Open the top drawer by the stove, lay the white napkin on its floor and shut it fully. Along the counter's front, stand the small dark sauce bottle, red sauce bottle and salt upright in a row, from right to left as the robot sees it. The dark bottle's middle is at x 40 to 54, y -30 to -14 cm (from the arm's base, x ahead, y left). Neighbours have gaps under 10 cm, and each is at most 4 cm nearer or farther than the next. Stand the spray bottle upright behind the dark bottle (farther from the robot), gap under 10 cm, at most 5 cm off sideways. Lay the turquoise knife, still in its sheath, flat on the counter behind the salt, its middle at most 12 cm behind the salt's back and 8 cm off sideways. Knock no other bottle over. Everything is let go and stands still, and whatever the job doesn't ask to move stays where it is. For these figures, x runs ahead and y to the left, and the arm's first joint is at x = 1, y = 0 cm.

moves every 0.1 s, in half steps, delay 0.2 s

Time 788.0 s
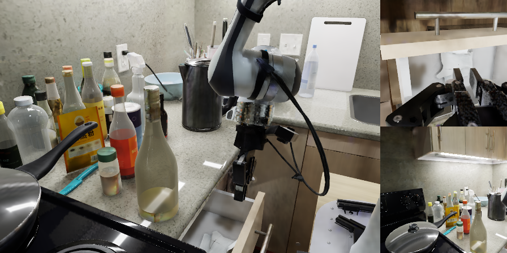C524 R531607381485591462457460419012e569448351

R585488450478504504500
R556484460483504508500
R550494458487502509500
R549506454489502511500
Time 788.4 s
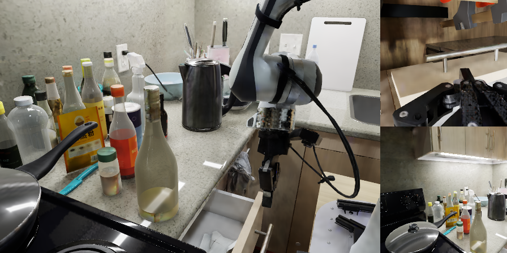C524 R548609377490589455453455424000e573447353

R537534450495500513500
R521558449503500512500
R512560464507500507500
R509576469512496503500
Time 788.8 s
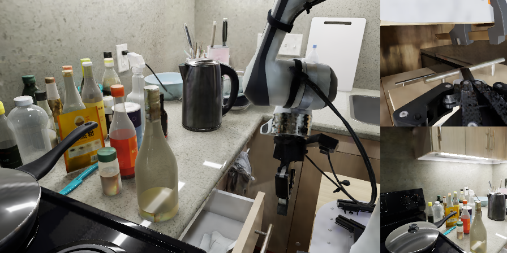C524 R552610371485587452454451426000e572448353

R501586474516496502500
R498580480517496504500
R498574486516496502500
R497568494514496502500
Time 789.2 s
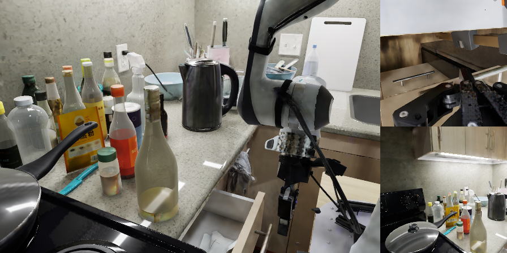C524 R551621365482589458456455422000e555454354

R487546507513498507500
R476528519511500509500
R463514528509502513500
R449504532510502517500
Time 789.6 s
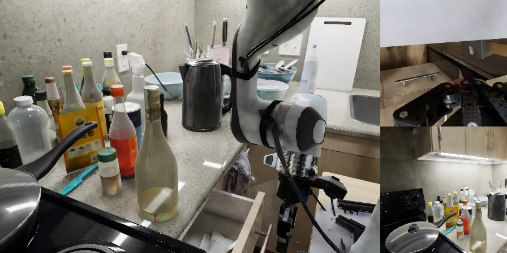C524 R551629363483591463458459419000e543461354

R441502533513502527500
R435504533516502534500
R416504541521504546500
R399506553524504554500
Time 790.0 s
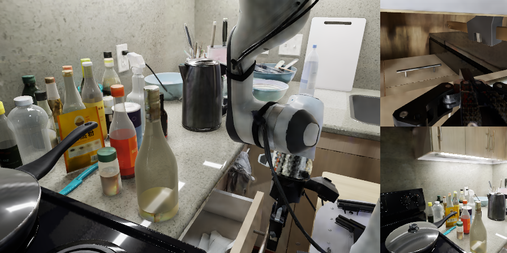C524 R545630367477592468461461417000e541462355

R388504561524504554500
R383504567526502551500
R394502564523502542500
R394500564522502540500e492522533
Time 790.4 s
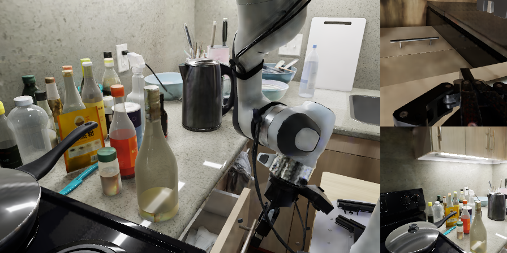C524 R534631372457587476469461413000e539465357

R394500564520502538500e490524533
R408498558518504534500
R408494560518504532500
R412492558517504530500
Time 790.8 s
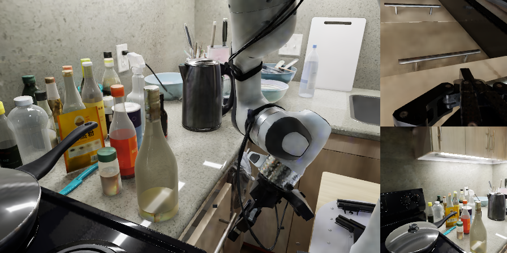C524 R523632377445582482475463410000e537468360

R425490552517504524500
R431488550515504523500
R437486547512504521500
R443484545512506521500
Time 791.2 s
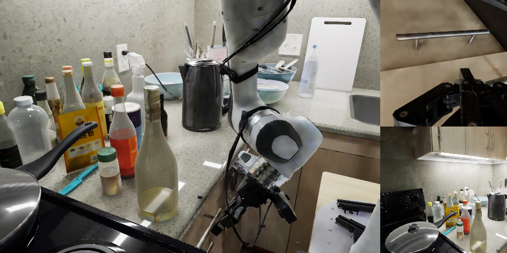C524 R513632382437576486479466408000e535471362

R446484542512506519500
R450482540512506519500
R452480539512506519500
R448478542512506519500
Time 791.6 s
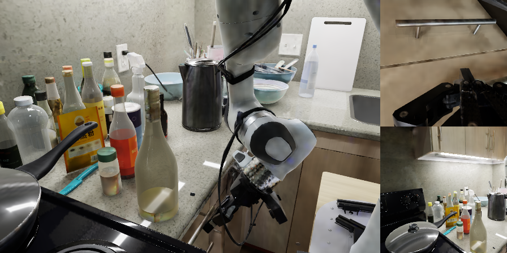C524 R509633384434574487481467408000e534472362

R445476544510506519500
R439474547510506519500
R439472547510506521500e502498500
R441470547510506521500e502496500
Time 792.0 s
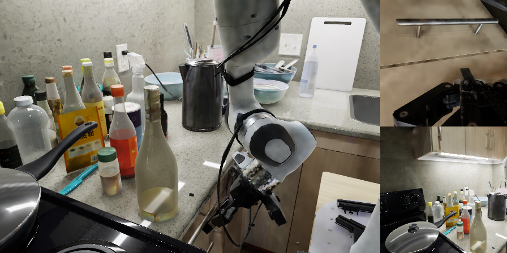C524 R509633384434574487481467407000e533473362

R441468545512506519500
R443466545512506519500
R443466545512506517500
R445464544512506517500
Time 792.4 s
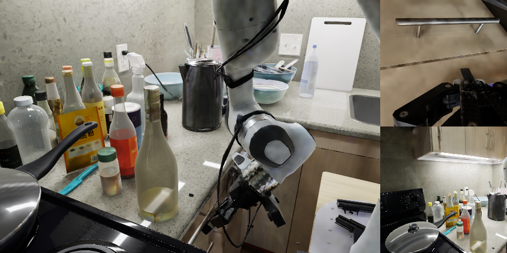C524 R508634384433573487481467408000e532474363

R445464544512506517500
R445464544512506517500
R445464544512506517500
R465478528507504511500
R487490509503502506500
R506500497500500500500
R518492496
R529486493
R549462493500500500540
R564440493500502500540
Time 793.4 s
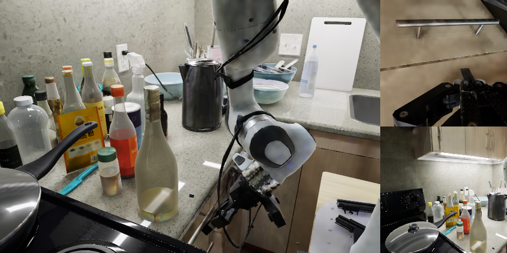C524 R509634384433573487481467408000e532474363

R556398500500504496540
R545362503499506492540
R527330509499508490534
R506354501500508496525
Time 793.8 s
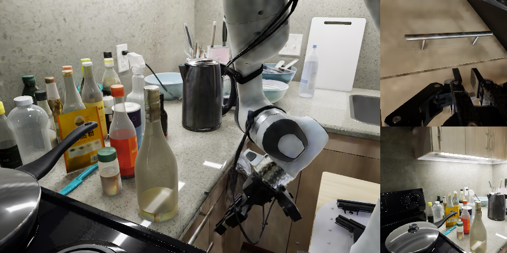C524 R519631384438577485480466408024e537469362

R502344498500510498516
R499346512502510498507
R494340535504512498500
R467346566511514505500
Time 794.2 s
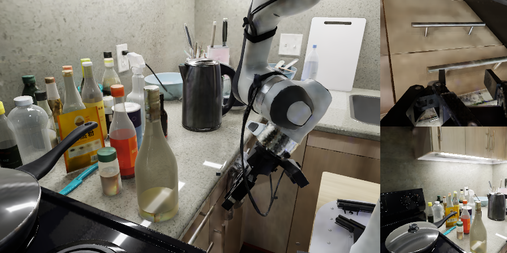C524 R523611388446583486475468409054e562452354

R451360584515516510500
R449392582515514512500
R452420580513512511500
R456442577513510509500
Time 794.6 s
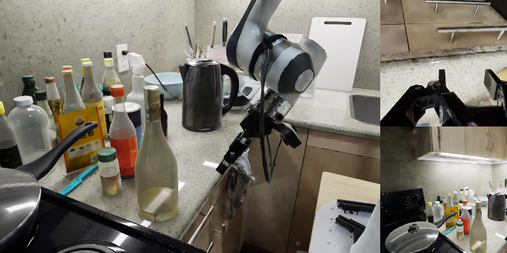C524 R518594399446584494470474408054e582445349

R468462558509506505500
R468466560511506505500
R467468566510508503500
R462466577512508503500
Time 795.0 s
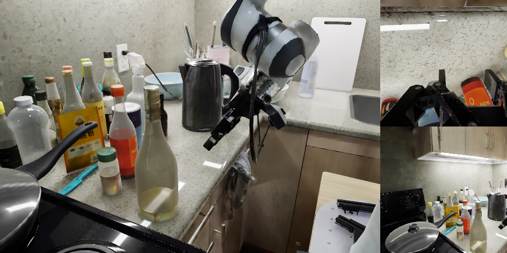C524 R511584410442581502467478408054e586445348

R467474564510508503500
R465476566510508503500
R461474571510510503500
R456470579512510503500
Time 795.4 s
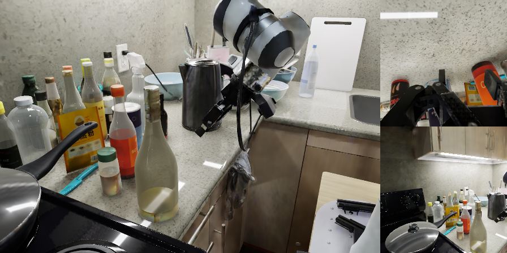C524 R506579419440580507465483408054e583445348

R463476566510508503500
R461476569510510503500
R460476571510510503500
R454470579513510505500
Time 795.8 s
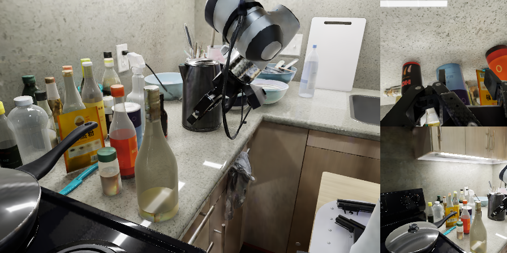C524 R501574429439578514463487408054e579446349

R463476564510508503500
R461476569512508503500
R460474573512510503500
R458472577513510505500
